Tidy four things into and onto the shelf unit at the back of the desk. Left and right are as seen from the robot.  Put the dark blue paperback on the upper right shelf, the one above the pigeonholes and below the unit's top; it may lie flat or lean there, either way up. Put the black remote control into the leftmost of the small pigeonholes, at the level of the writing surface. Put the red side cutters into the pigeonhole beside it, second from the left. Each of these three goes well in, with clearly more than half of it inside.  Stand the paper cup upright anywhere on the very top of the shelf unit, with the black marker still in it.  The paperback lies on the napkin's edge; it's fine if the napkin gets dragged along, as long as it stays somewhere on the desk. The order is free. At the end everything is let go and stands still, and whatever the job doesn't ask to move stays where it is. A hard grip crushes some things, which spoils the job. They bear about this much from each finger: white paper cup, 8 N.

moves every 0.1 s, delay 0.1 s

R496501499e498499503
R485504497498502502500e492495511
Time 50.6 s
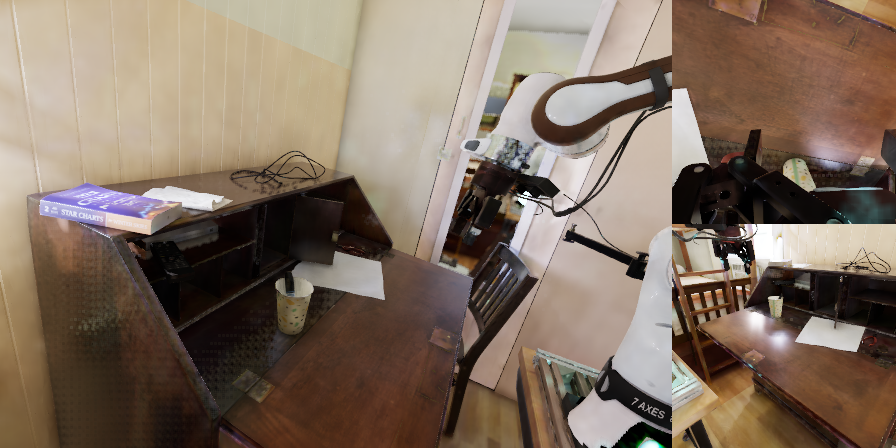C520 R577560412477597493487490401087e676460340

R467510494496504503500e483490524
R447517491494507505500e469484538
R431526488492510505500e452480549
R421535487491514504500e433478555
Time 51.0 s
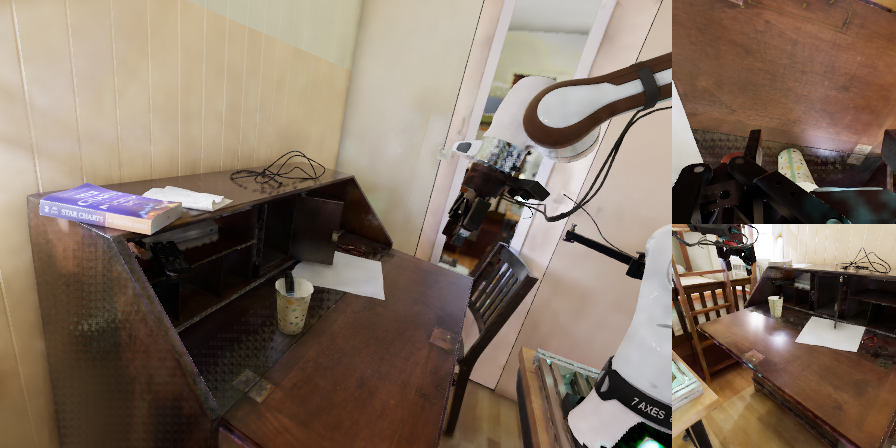C520 R568562409473596490485486402087e672458344

R415543489492518502500e415479553
R414551491495521500500e398483545
R417557493499523498500e386489531
R423561496504524497500e378498513
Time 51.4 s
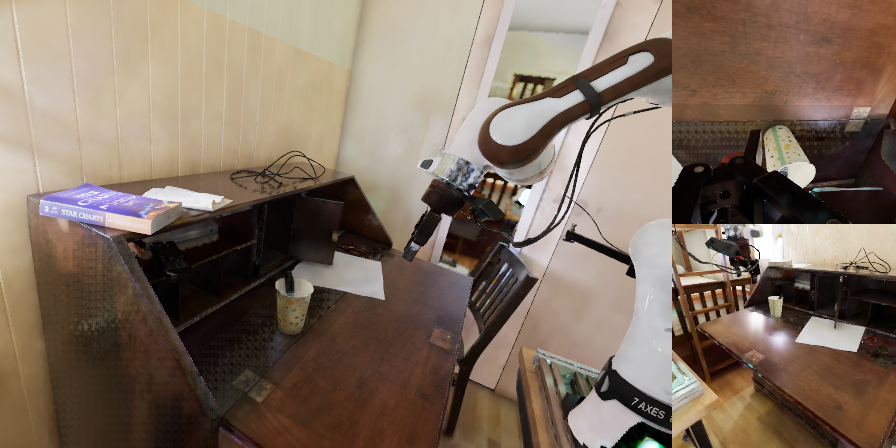C520 R545573402466593487470476408087e653453358

R430561499509524497500e378506494
R437556503514524498500e383515475
R444548506518522499500e393522461
R450537506521520502500e407527451
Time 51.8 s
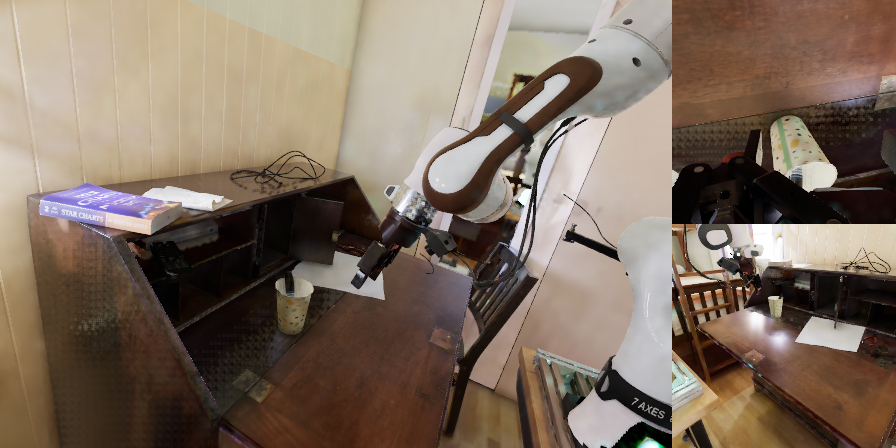C520 R526589399466594501449482416087e623453358

R456523508522517505500e423530443
R462511509522514506500e440529443
R470504510518510506500e456526450
R478499511514507505500e471520464
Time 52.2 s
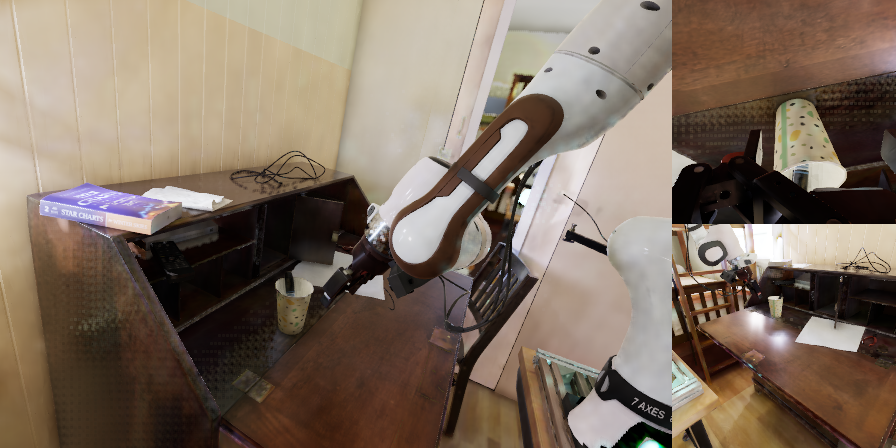C520 R514597398465590524437495423087e602460346

R486497511509505504500e483513479
R491495511505503503500
R495494510503502502500
R496494507
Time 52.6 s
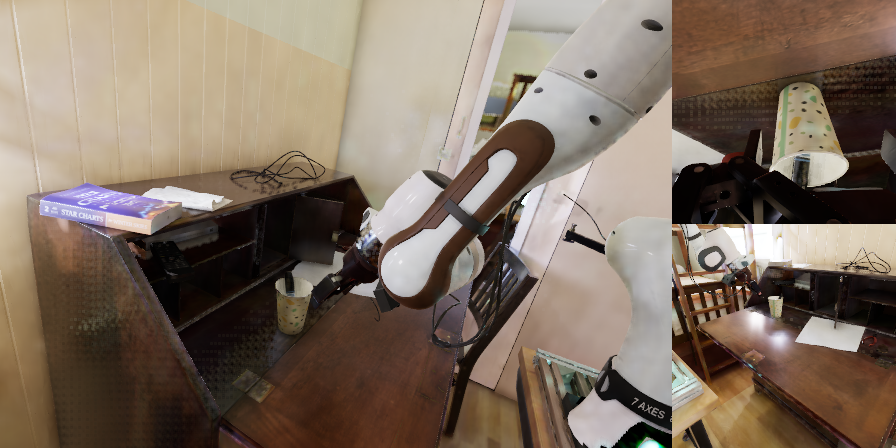C520 R511598399463587533433500426087e596464338

R496494505
R496496503
R496497501
R498498501
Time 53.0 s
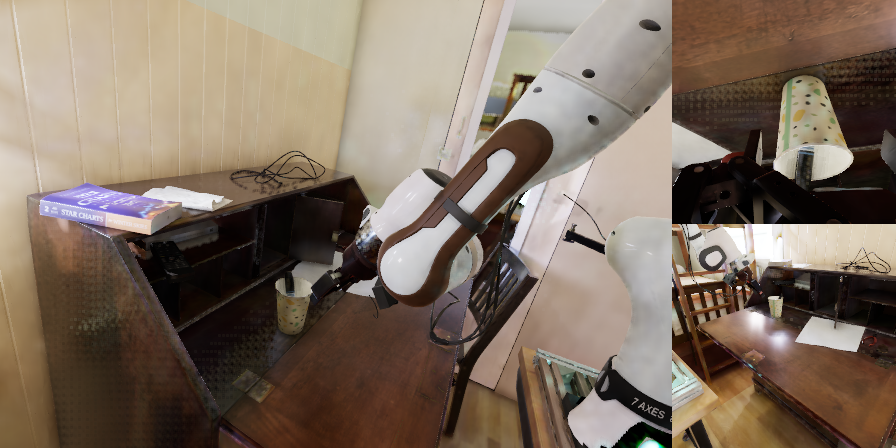C520 R510597400463586534433500426087e596464338

R499499501
hold
hold
hold
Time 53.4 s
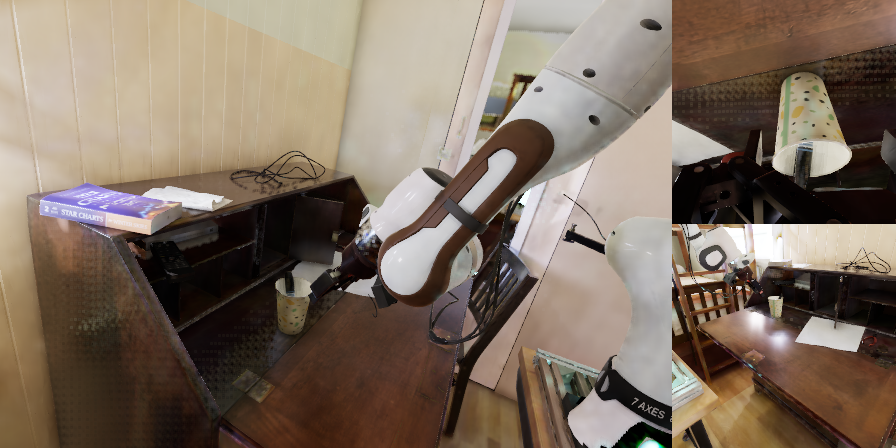C520 R510597401462586535433500426087e596464338

R495510504501500501500
R491519507
R485531512502500503500
R482540518503501503500
R483537518502501503500
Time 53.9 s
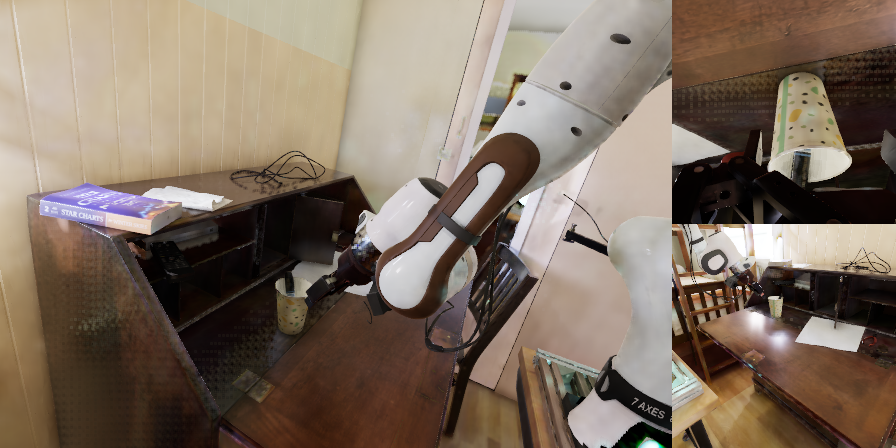C520 R508601402461585536433501425087e591467341

R481534518502501503500
R478528516502501504500
R480519512501501503500
R480514512501501503500
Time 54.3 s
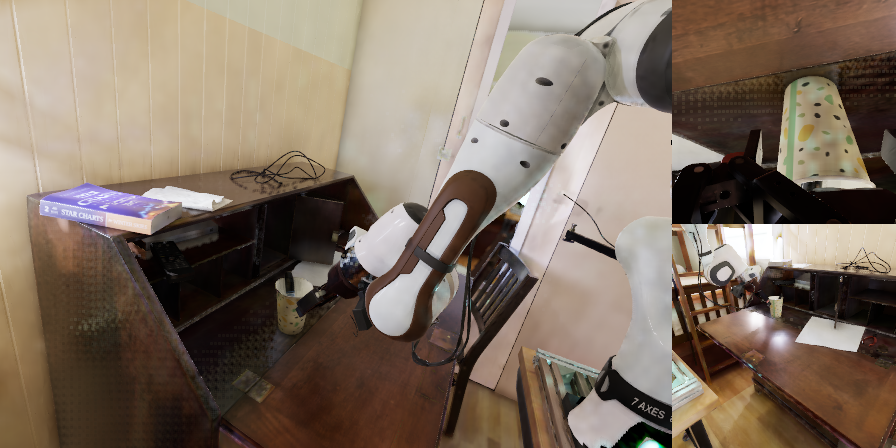C520 R503610407459582539433502426087e582474347

R482509512501500503500
R483506511501500504500
R487505510501500503500
R489504509
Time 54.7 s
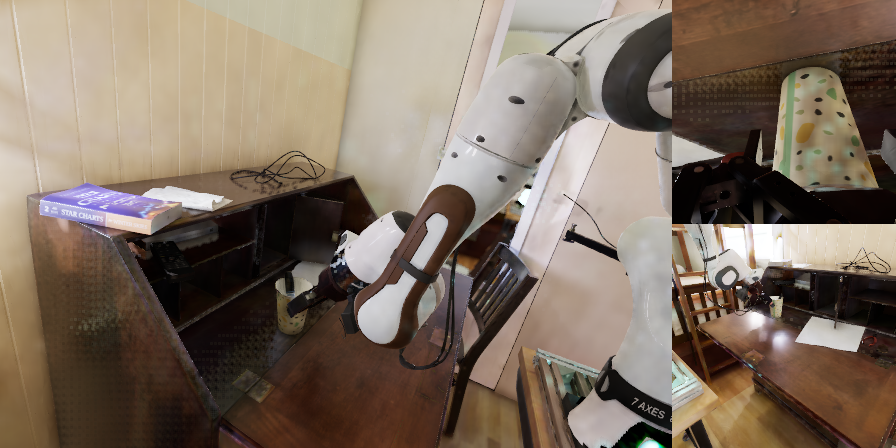C520 R499613410457580541433501426087e578479349

R490503507500500502500
R490502507
R490502507500500502500
R491502508500501502500e494507505
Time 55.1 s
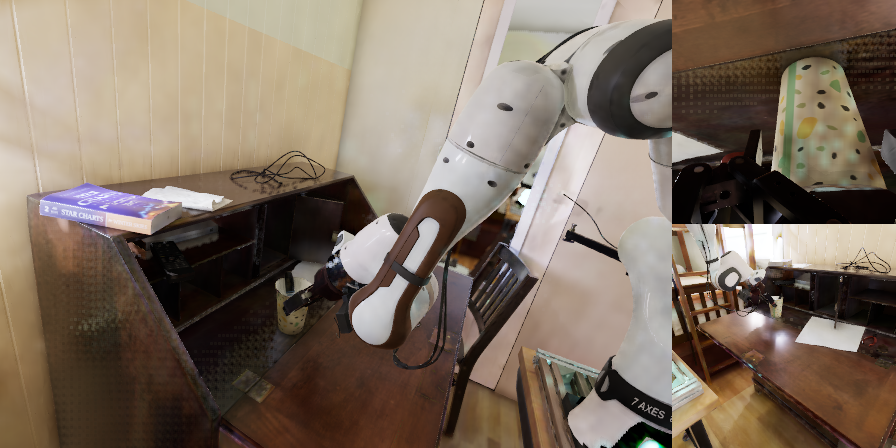C520 R496613412456579542433502426087e576481350

R492502506
R495502505
R497501505
R499500504
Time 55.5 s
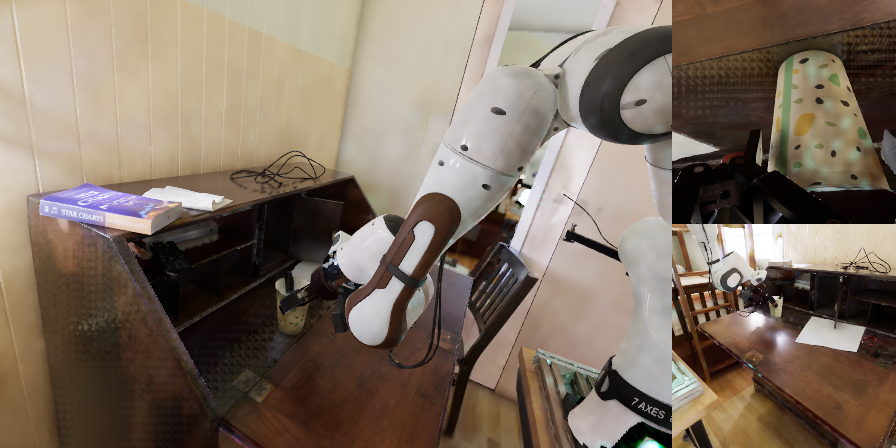C520 R495614413455579542432501426087e575482350

R499500504
R500500504
R500500503
R500500503
hold
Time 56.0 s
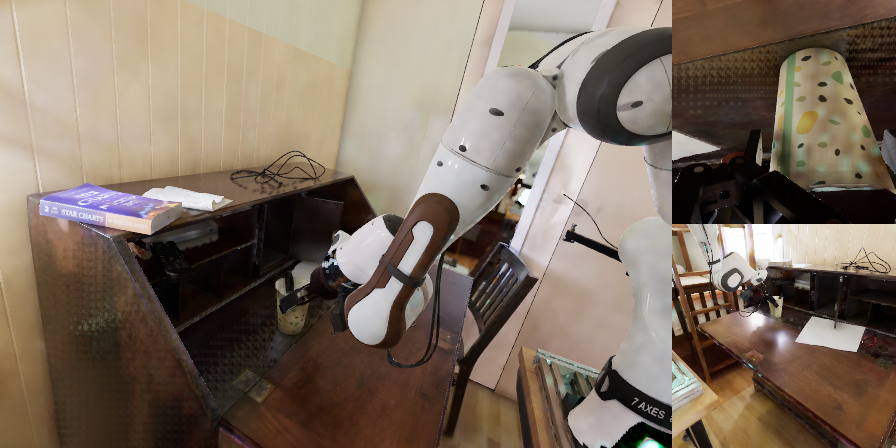C520 R494614414455579542432501427087e575482351

hold
R499501498
R500501497
R500501498
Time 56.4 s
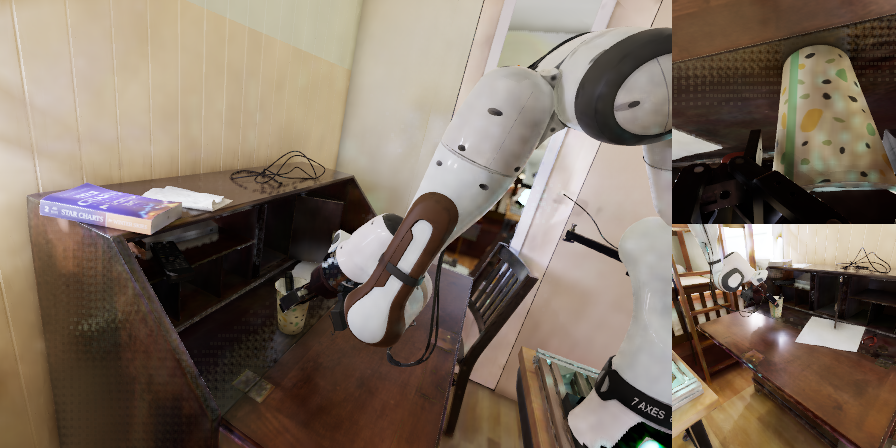C520 R494614415455578542432501427087e575482351

hold
hold
hold
hold
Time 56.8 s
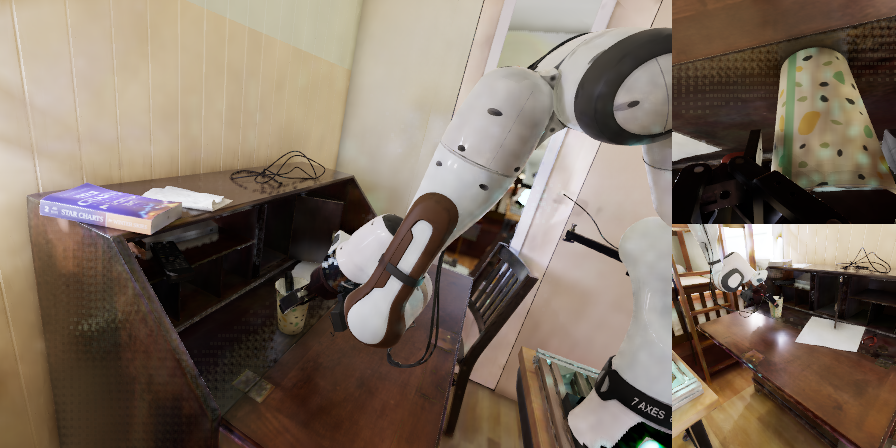C520 R494614414455579542432500427087e575483351

hold
hold
R500499499500499500495
R500499500500499500495
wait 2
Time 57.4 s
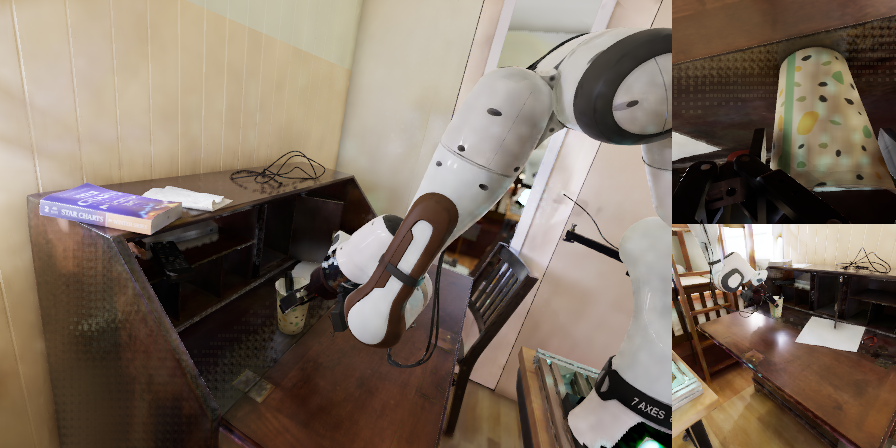C520 R494614414454578542432500426082e575483352

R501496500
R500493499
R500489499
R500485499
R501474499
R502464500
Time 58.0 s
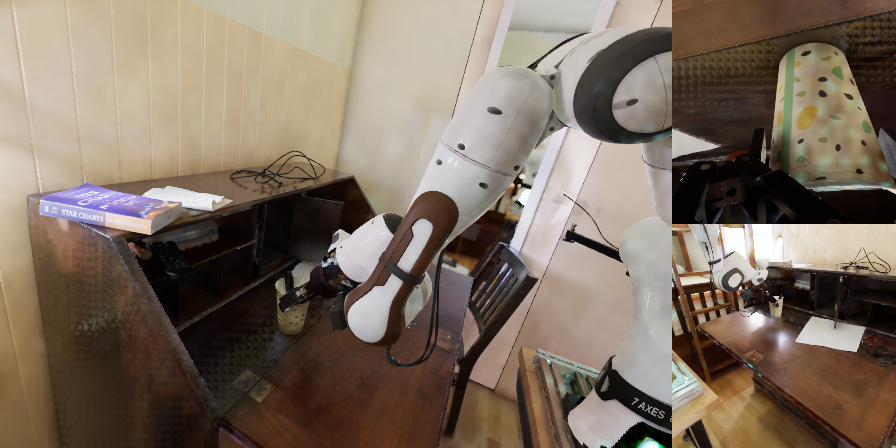C520 R493613415454578542432500426082e575482352

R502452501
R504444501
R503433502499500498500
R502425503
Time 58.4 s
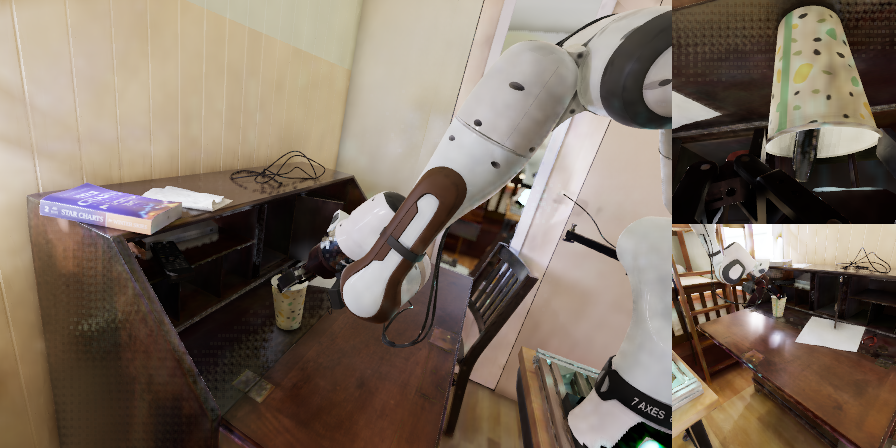C520 R491601418453576544433501426082e580476348

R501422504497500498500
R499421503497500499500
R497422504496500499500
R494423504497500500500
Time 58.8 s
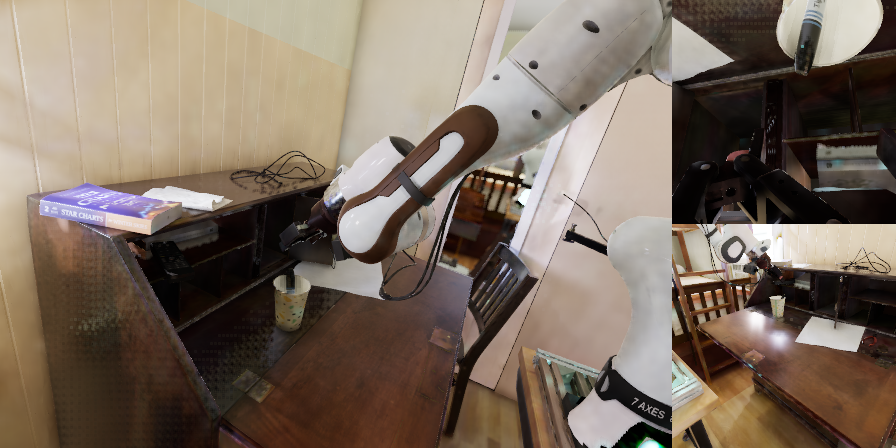C520 R489577423454576545432502427082e590468340

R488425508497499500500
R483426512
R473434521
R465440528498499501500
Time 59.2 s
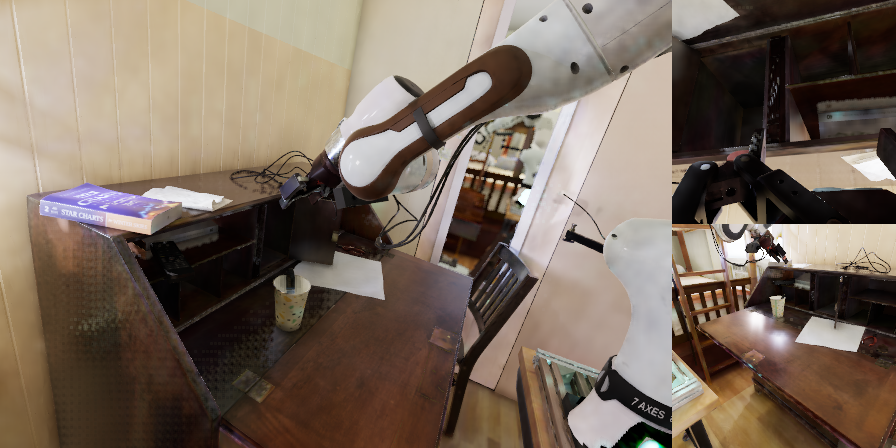C520 R485555428453576545432502427082e597464335

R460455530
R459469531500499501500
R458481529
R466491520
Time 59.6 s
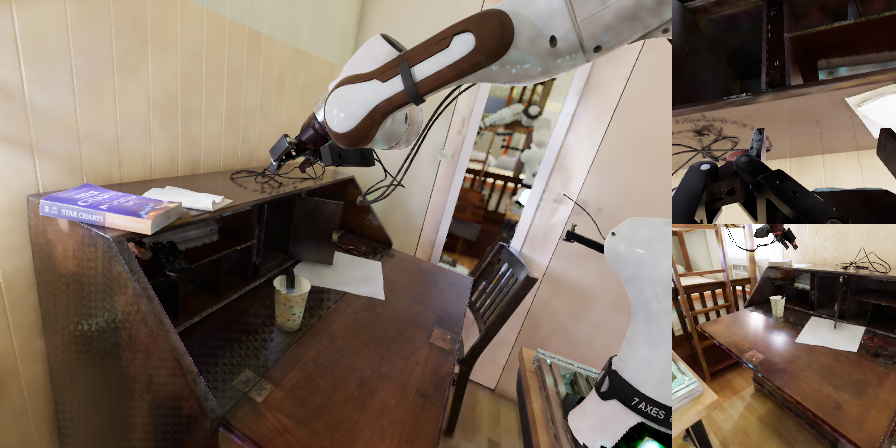C520 R476542438451575544432499427082e594465340

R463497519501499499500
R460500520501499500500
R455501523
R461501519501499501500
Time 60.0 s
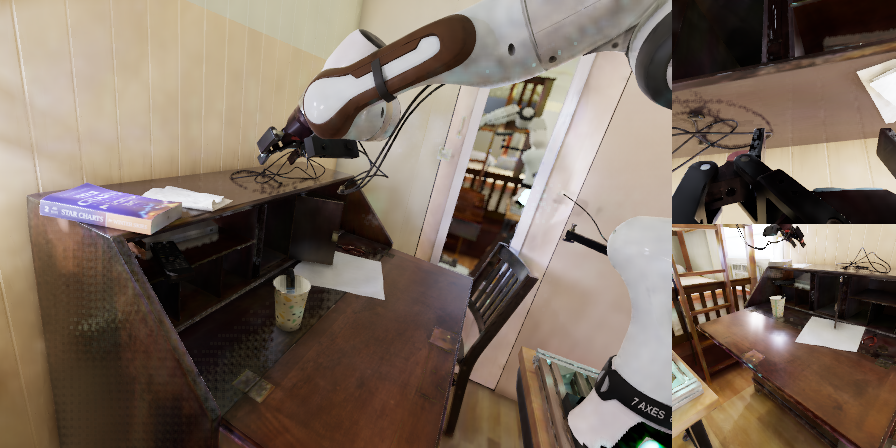C520 R468540446451575546432500427082e587470344

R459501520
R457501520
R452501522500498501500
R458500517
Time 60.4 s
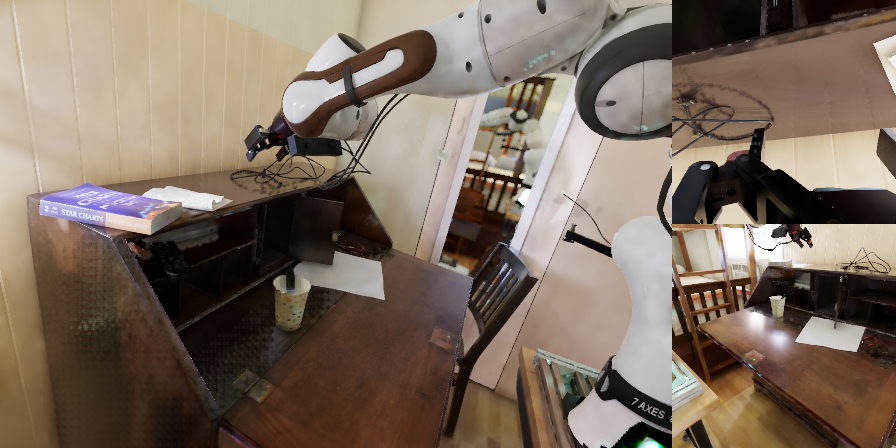C520 R459541454451573547431501428082e579477350

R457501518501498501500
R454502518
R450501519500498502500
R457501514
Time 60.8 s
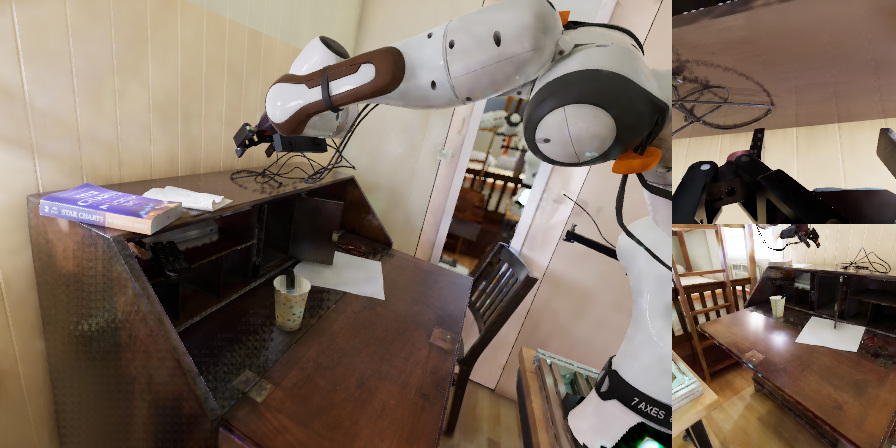C520 R451541462451572548432502427082e573486357

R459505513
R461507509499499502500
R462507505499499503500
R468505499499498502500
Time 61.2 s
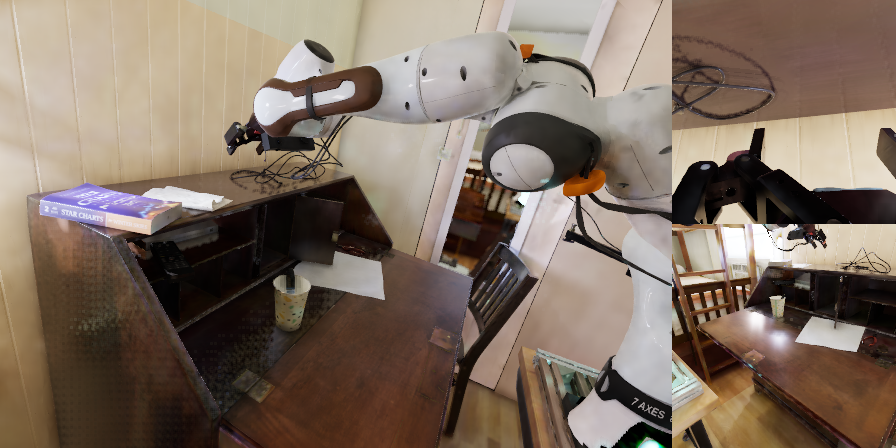C520 R443542470451572549431503427082e568496365

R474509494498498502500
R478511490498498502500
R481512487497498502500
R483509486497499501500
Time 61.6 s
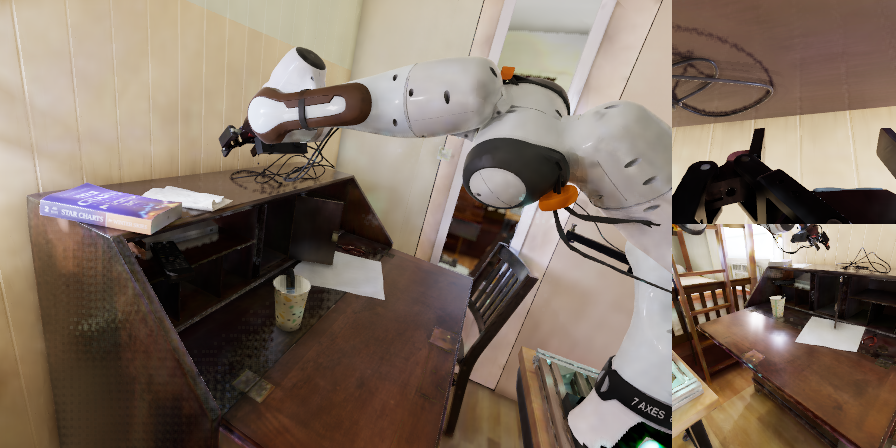C520 R440545473450571550432503427082e566503370

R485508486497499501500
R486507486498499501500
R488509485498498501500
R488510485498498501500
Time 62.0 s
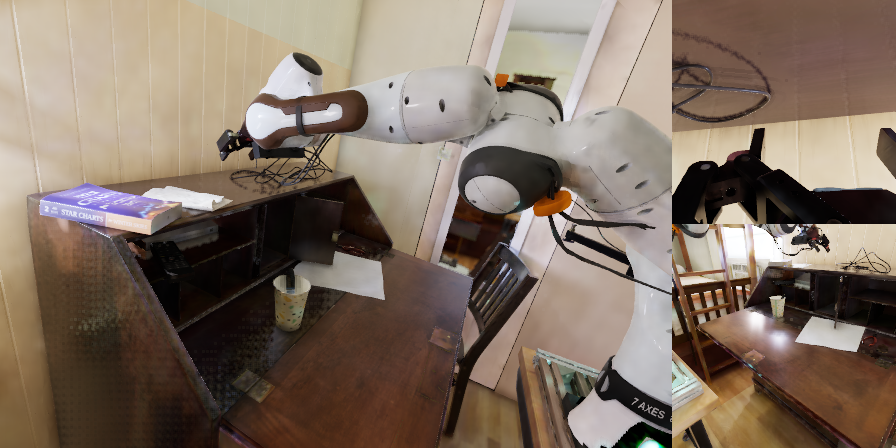C520 R439547474450571550431503427082e566505371

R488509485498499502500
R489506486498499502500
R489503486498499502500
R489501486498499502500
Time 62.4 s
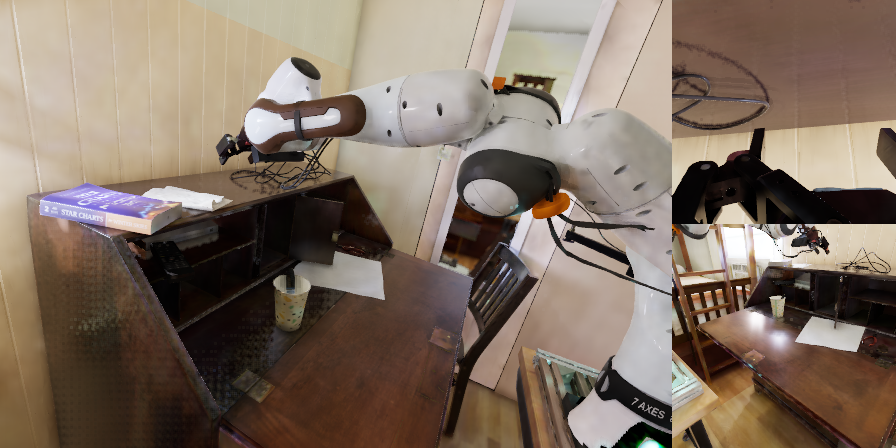C520 R438550473450571550432503427082e565506371

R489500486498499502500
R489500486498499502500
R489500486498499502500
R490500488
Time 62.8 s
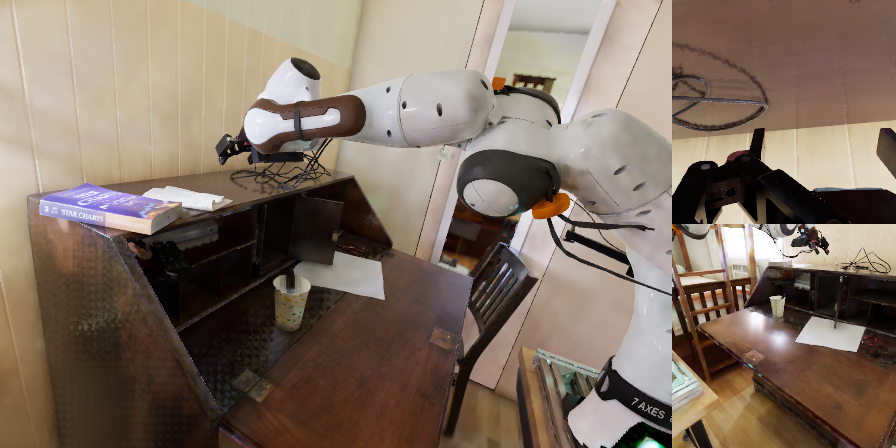C520 R438550473450571549432502427082e565506371

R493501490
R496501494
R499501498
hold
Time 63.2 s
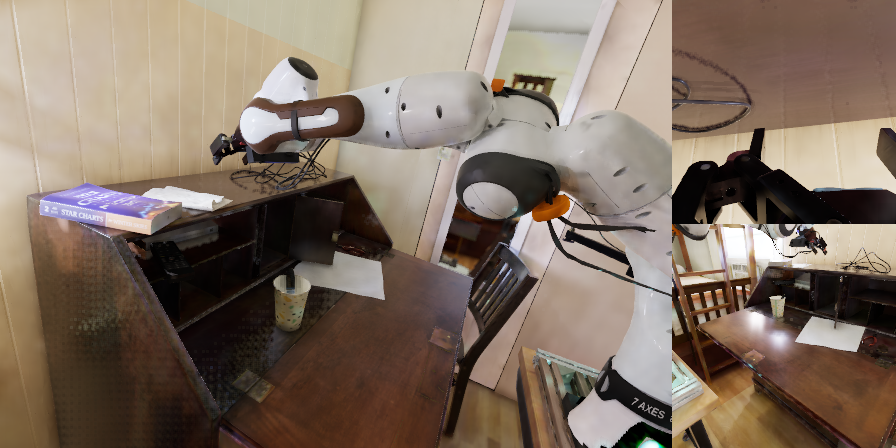C520 R435550470448571548432500426082e565507371

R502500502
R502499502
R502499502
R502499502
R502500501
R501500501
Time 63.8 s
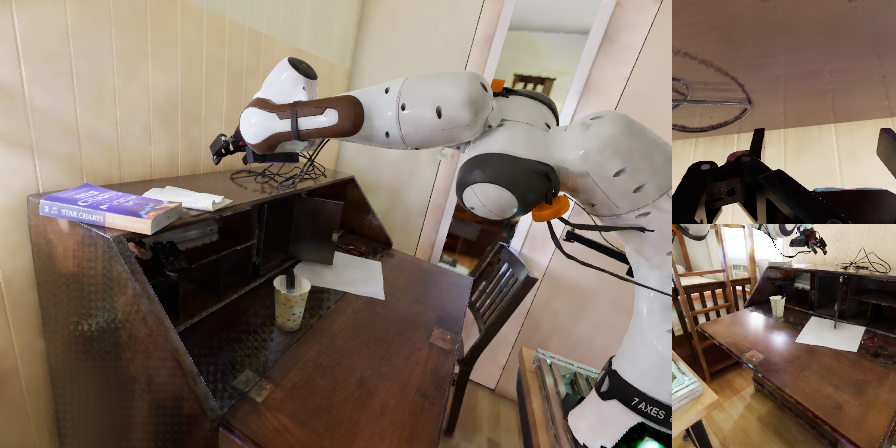C520 R435550470448571548432500426082e565507371

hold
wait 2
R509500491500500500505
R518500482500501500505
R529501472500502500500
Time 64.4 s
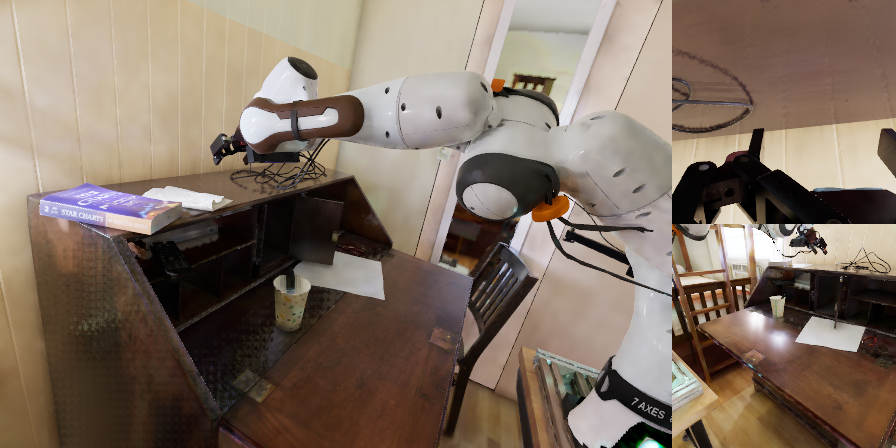C520 R436550470449571548432501427086e565506369

R538500463500503500500
R545501458499503500500
R550504455498503500500
R554507454497503499500
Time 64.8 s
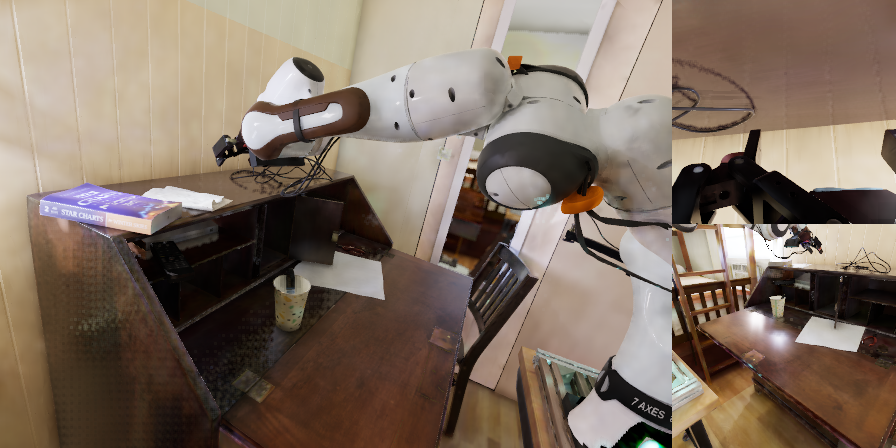C520 R441549463450569552430502429088e566498359

R556510454497503499500
R556513454497503499500
R555516453497503499500
R554518453497503499500
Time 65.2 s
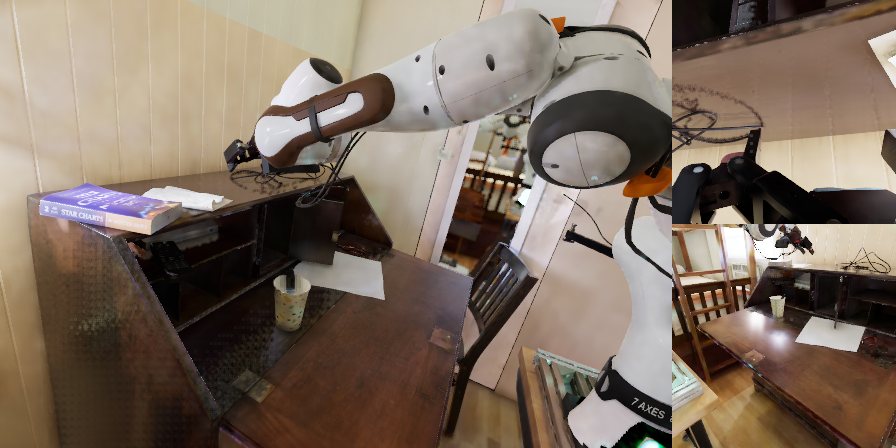C520 R452550453452569553427501432088e571488346

R552521454498502499500
R551523454498502499500
R549525456499502499500
R547527457499502500500
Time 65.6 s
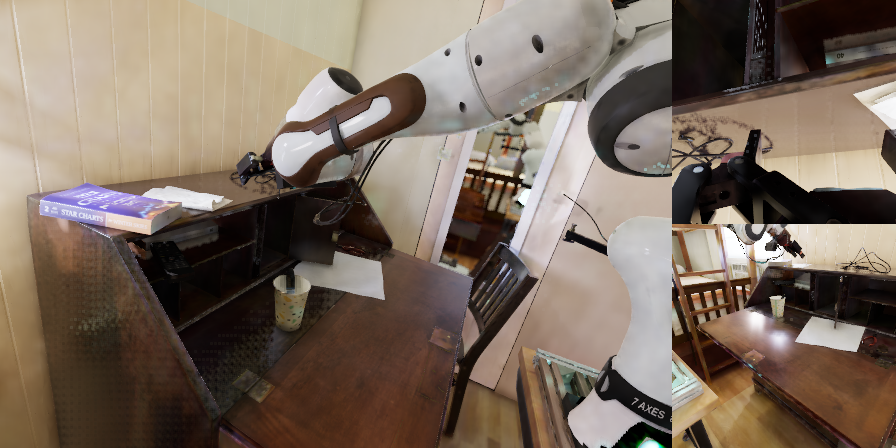C520 R462554443454570555424501435088e577482336

R545529458499502500500
R544531459499502500500
R542533460499503500500
R540534462
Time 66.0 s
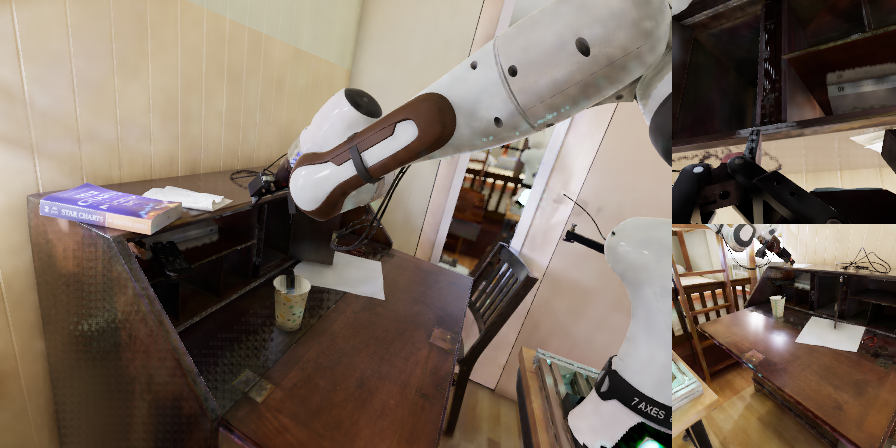C520 R472561433456569557421501438088e581480327

R538535464500503500500
R537536467500503500500e512503473
R536537468501504500500
R535536470502504500500
